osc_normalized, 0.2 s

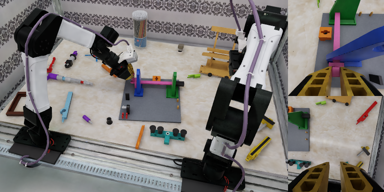R 233 -335 249, 41 7 -91, 17 -98 0, 16. L 355 61 73, 13 -71 -70, -98 -17 0, 11. Camera -433 -181 755, 69 17 -70, 23 -97 -1

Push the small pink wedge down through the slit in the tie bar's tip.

[0.002, -0.001, -0.001, 0.000, 0.000, 0.000, 0.67, 0.006, 0.002, -0.001, 0.000, 0.000, 0.000, 1.00]
